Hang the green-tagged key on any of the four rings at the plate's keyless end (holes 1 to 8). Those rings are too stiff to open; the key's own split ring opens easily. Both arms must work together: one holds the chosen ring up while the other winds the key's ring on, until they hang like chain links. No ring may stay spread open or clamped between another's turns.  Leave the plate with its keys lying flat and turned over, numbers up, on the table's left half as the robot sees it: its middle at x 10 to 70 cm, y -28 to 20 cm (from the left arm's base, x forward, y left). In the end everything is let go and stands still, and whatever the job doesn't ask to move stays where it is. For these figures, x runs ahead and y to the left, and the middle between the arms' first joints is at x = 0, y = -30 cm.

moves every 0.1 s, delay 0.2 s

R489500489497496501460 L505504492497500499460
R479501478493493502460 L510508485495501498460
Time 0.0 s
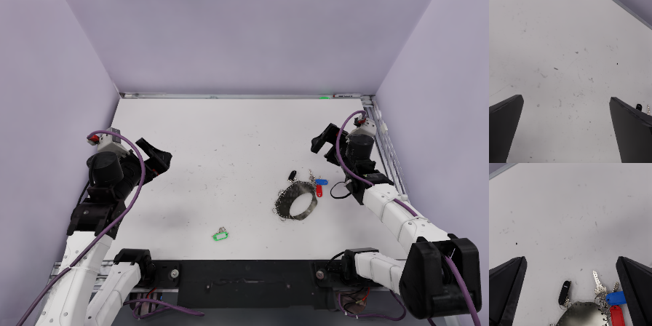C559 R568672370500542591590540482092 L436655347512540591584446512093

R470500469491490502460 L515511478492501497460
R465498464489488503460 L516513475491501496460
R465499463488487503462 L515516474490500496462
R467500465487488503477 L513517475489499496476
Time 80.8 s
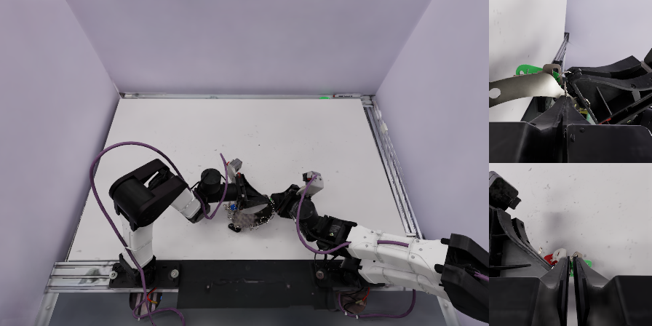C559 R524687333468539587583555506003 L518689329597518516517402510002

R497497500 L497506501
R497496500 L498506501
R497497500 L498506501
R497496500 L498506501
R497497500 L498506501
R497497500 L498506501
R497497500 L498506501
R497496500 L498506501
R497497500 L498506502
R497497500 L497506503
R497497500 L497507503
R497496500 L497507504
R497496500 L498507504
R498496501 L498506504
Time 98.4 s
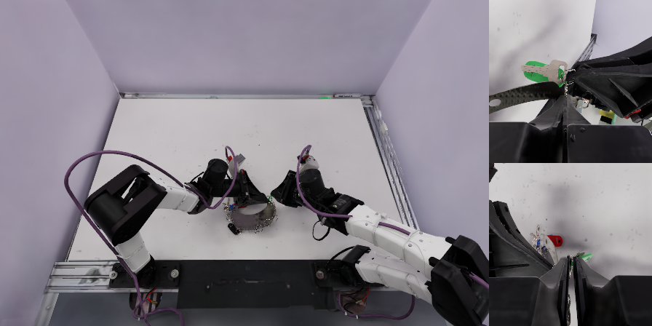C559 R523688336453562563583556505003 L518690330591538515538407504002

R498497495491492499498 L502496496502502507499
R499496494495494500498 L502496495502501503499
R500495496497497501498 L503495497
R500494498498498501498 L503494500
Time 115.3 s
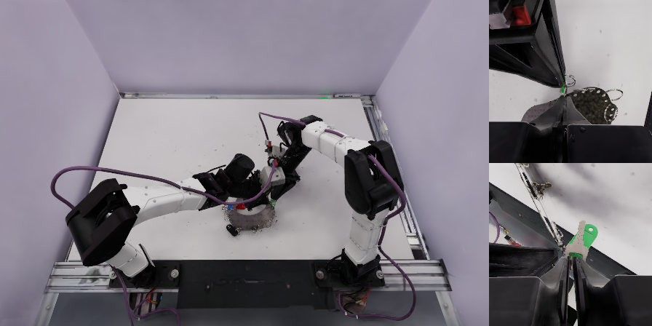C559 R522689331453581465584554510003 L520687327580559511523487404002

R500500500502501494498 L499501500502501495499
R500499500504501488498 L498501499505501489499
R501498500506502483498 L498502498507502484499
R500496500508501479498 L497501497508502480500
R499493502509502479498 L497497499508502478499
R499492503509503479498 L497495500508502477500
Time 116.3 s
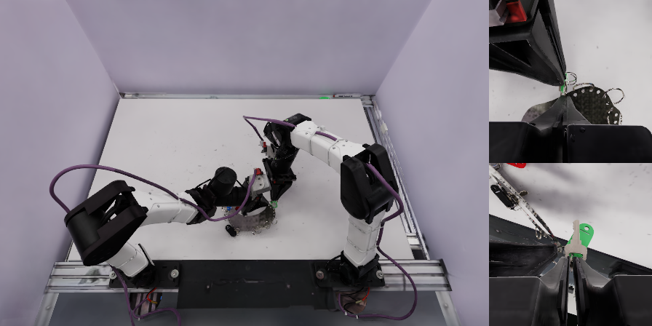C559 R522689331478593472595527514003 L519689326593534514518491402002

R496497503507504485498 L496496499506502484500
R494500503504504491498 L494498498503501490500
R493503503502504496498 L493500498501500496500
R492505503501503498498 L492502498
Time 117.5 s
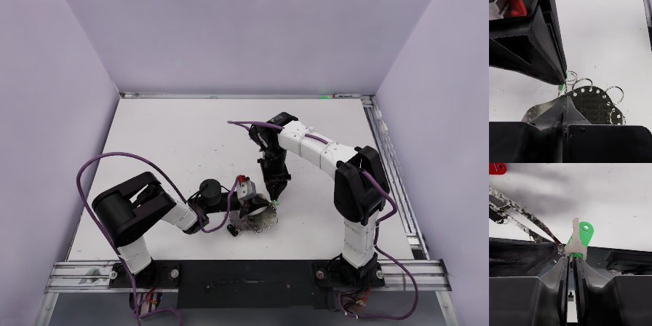C559 R522687330498598479599504511003 L519688326598511514515495401002

R499502504
R500502504
R500502503
R500502503
R500502503
R501501502
R501501502
R501501502
hold
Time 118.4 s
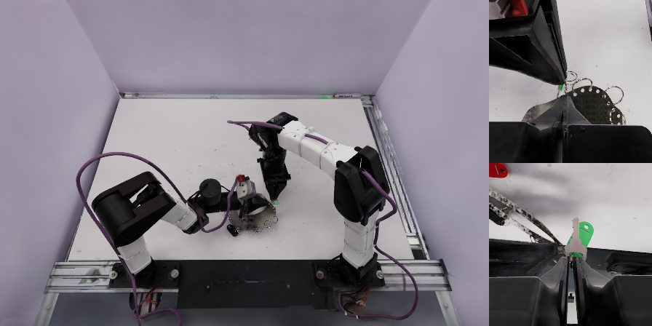C559 R521687331498598480599505511003 L518688326598511515515495401002

hold
R501501501500499500514 L501499498
R501500501500499500510 L501499498
R501500501500499500509 L501499498
R504500501 L501499497
R506500502 L501499497
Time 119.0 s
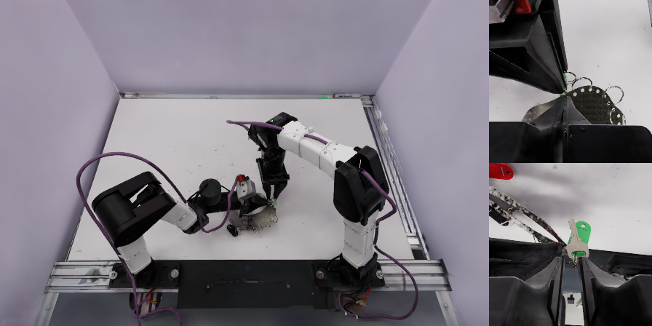C559 R520687331496598481599506511014 L518688327598511516516495401002

R506500502 L501499498
R505500501
R504500500
R503500500
R503500500
R503500500
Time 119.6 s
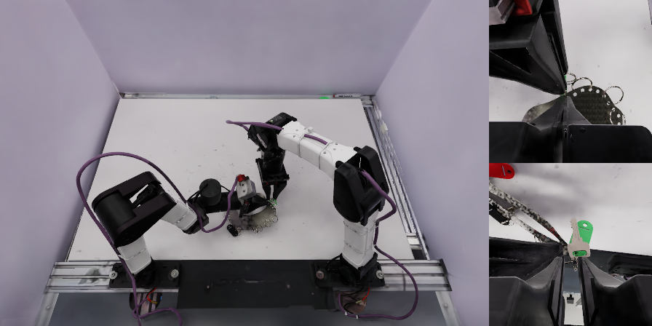C559 R520687331496598480599507512013 L518688327598511516516495401002

R503500499
R503500499
R502500499
R502500499
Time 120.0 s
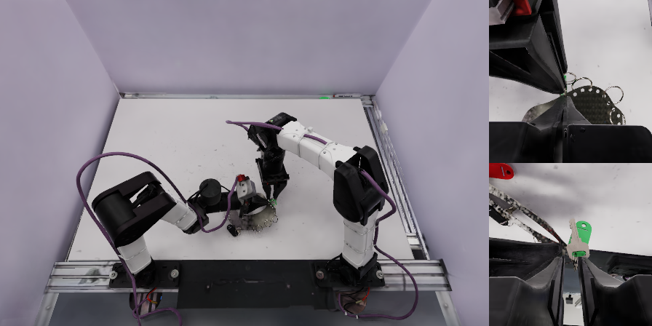C559 R520687331496598481599506513013 L518688326598511516516495401002

hold
hold
hold
hold
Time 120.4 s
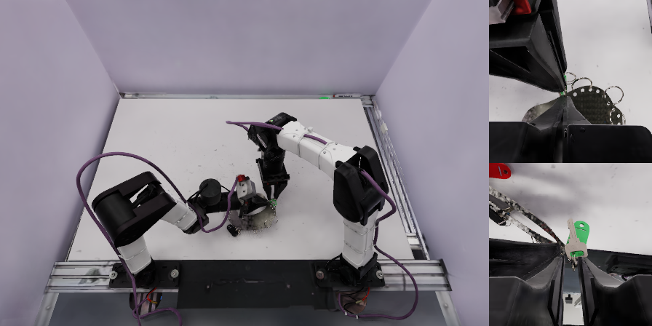C559 R521687331497598481599505513013 L518688326598511515516495401002

R500499501504501500500 L500499501493499499500
R500499502507501501500 L500499501486499498500
R500498503511502502500 L500499501480498497500
R498496504514502503500 L500499502476498496500
R496493506517503505500 L500499503474497496500
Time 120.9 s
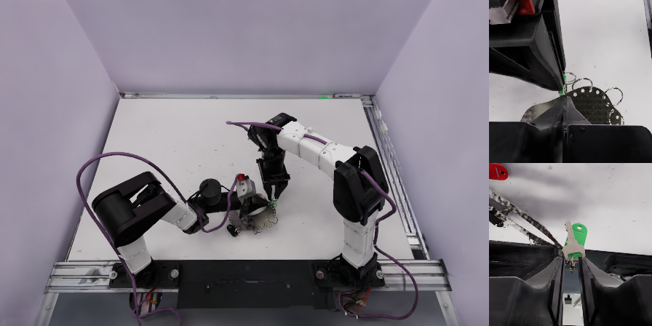C559 R521688331499598481599504513013 L519688326598511515516490402002

R494492507518502505500 L500500504473497496500
R494494506517502505500 L500499503473497496500
R494495507516503505500 L499499503473497496500
R494495509517503505500 L499499503473497495500
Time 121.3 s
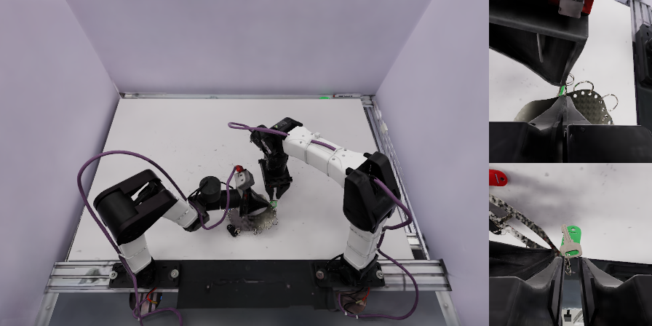C559 R522687331498600493599503513013 L519688326598511514517468407002

R493495510517503506500 L500499502473497495500
R493494510518503506500 L500498502473497495500
R493494511518503506500 L500496502473497495500
R493494510515503505500 L500494502481498495500
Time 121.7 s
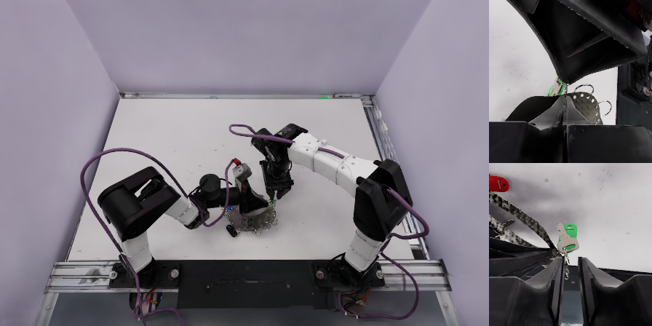C559 R523687331496600503599503513013 L518689326598512515519446418002

R493495510512503505500 L501494503488499496500
R493496509508503504500 L501495502494500497500
R494497507506502504500 L501494502497500498500
R494496506506502504500 L501494503
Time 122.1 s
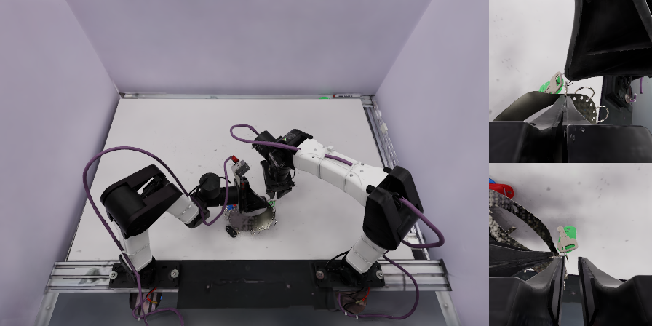C559 R523686332495599513599503512013 L518690326598513515519431430002

R494496506505502504500 L500494504
R494496505505502503500 L500495504
R496497503503501503500 L500496502
R497499502 L500497501
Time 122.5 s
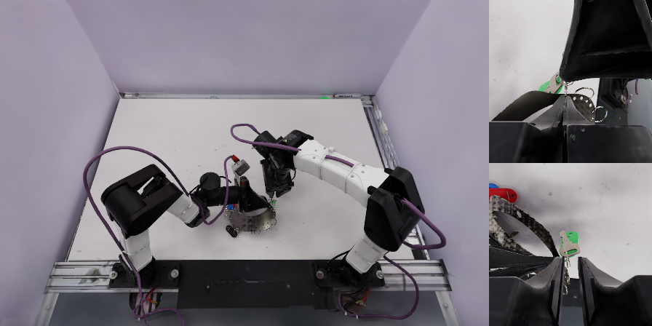C559 R522686333494599515599504511013 L518689326598512514519429432002

L501498500
L501498500
L501498500
L500498500
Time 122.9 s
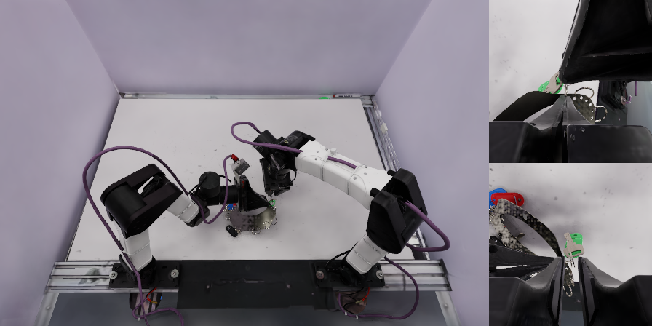C559 R521686334492598518599506511013 L518689327598512515519429432002

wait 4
R500499498506500500500
R501499496513501502500
R502497497519502503500
R500493500524502504500
R497490506527504505500
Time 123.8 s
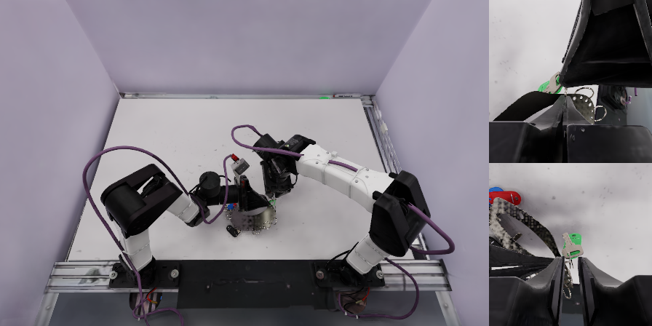C559 R522687332492597522599505511013 L518689327598512515519429432002

R496493509528505505500
R497494509528505505500
R497493511528506506500
R497491512528506506500
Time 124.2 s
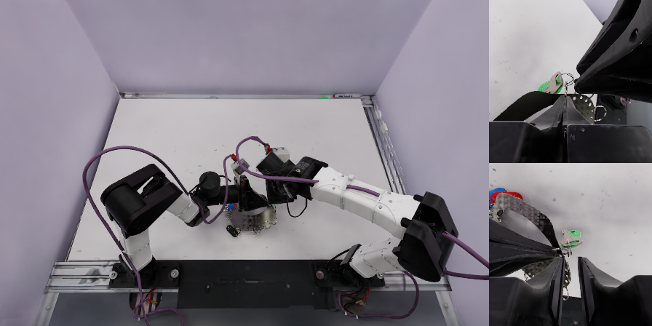C559 R522686328489590542599506513013 L518689327598512515519429432002

R496490512529506507500
R496490511529506507500
R497489510529507507500
R497488512523507506500
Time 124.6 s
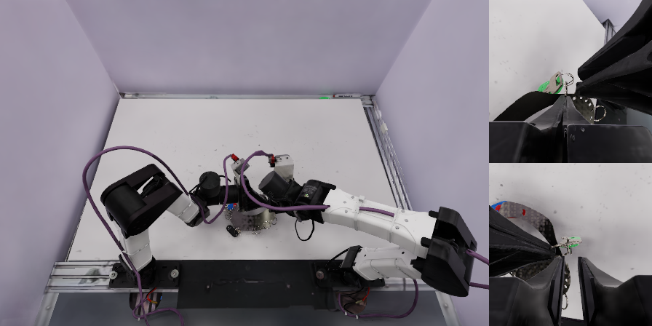C559 R523686327487578561599506514013 L518689327598512515519429432002

R497487514516507505500
R497488514510506504500
R499491512507505503500
R499494509505504502500
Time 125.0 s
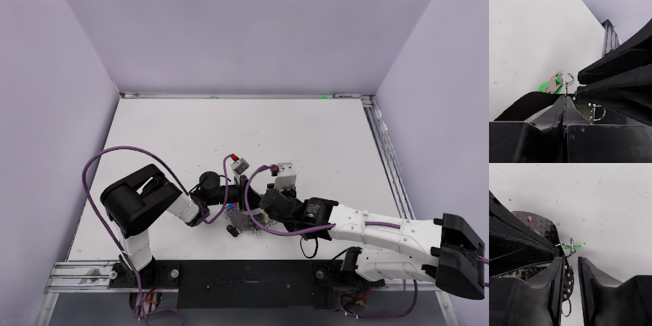C559 R522685327485566574599507514013 L518688327598511515518429432002

R500495508505503501500
R500496506503503501500
R500498504
hold
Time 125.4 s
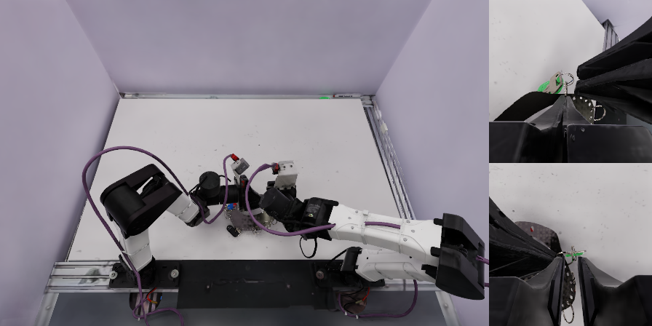C559 R521684329486562577599508512013 L518688327598511515518429432002

hold
hold
hold
hold
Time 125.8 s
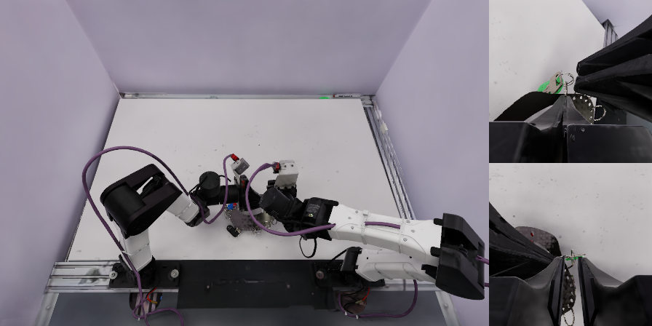C559 R521683330486561578599508511013 L518688327598511515518429432002

hold
hold
hold
R500501501
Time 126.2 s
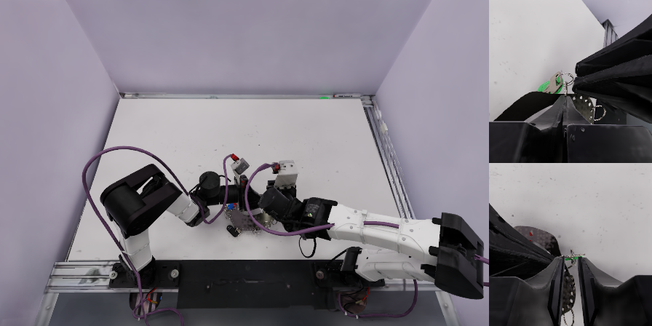C559 R521684330487562578599508511013 L518688327598511515518429432002

R500503501
R500505502
R500506502
R500506501
R501506499
R501507498
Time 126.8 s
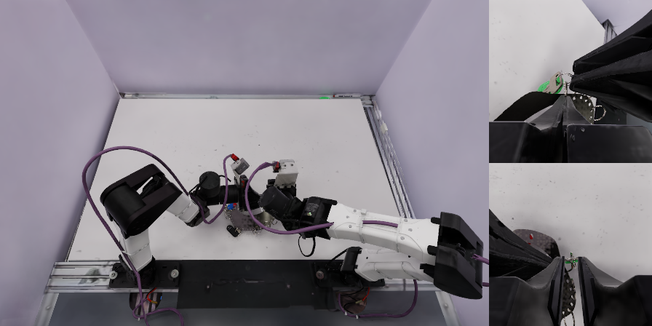C559 R521684331487561578599509510013 L518688327598511515518429432002

R502507497
R501506497
R500504498
R499501499
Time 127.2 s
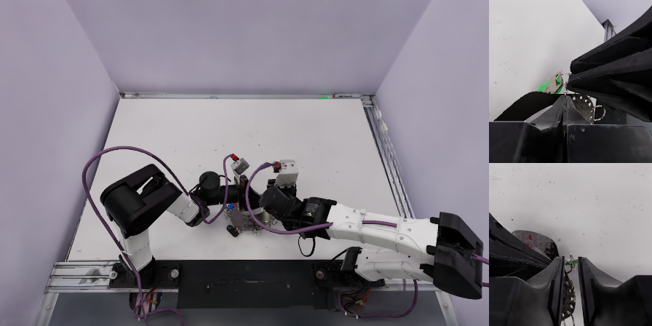C559 R522684331487561578599509509013 L518688327598511515518429432002

hold
hold
hold
hold
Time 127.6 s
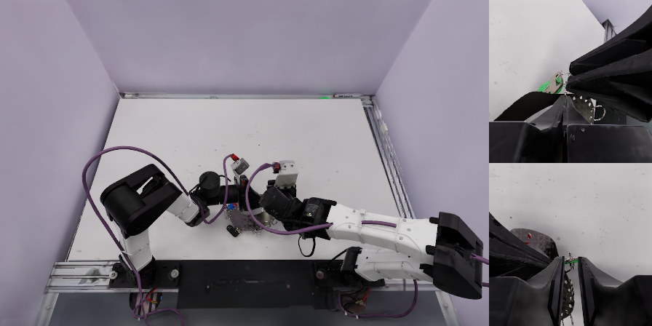C559 R522685330487561578599508510013 L518688327598511515518429432002

R500500500500500500487
R500500500500500500487
R501500500501500500493
hold
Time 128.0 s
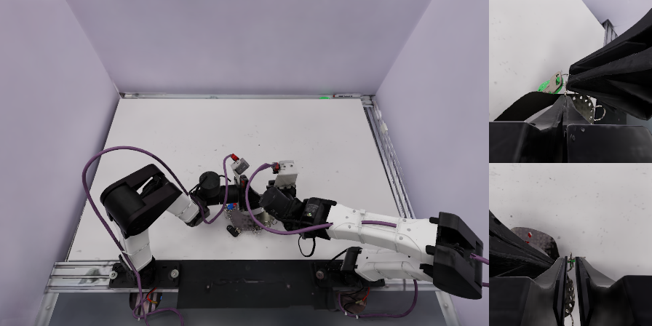C559 R521685330486562577599508511005 L518688327598511515518429432002

hold
hold
hold
hold
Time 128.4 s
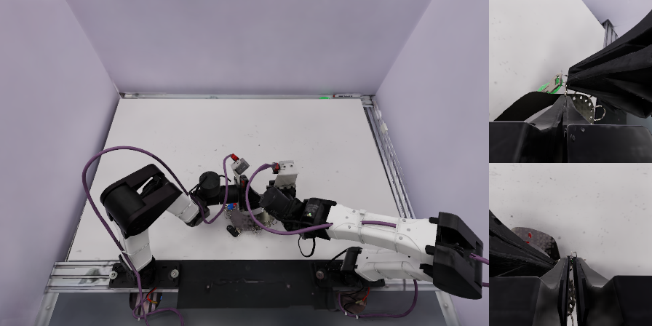C559 R521685330486561578599508511003 L518688327598511515518429432002

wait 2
R501499500493499499498 L500500499506500501500
R501499501487499498498 L500499499512501502500
R500499501480498497498 L500499499517501503500
R500499500476497495498 L500499499520501503500
R500502498474496494498 L500502496521502504500
R501504495473495495498 L501503493521503505500
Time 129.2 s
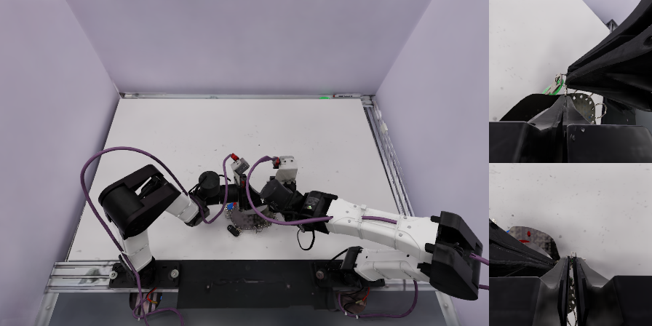C559 R521684332486568572599510510003 L518687328598511516519437425002

R502504493472494495498 L501503491521504505500
R502504492472494495498 L501502491521504505500
R502503492472494495498 L501502491522505505500
R502504492472494495498 L502502491522505505500
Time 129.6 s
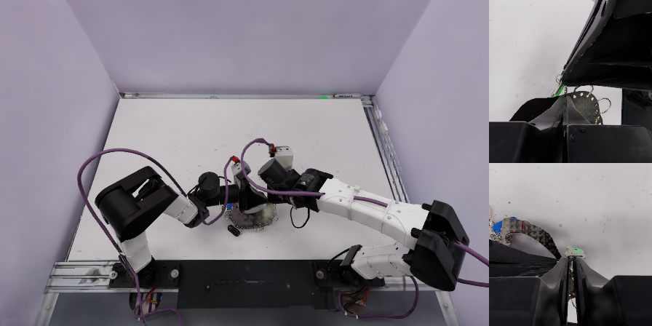C559 R521684333487583554599510509003 L518688329598511518521454414002

R503504491472495495498 L502502491522504505500
R503503490472495496498 L501502492522503505500
R502501490479496497498 L501502492516503503500
R503499491486497498498 L501501493510503502500
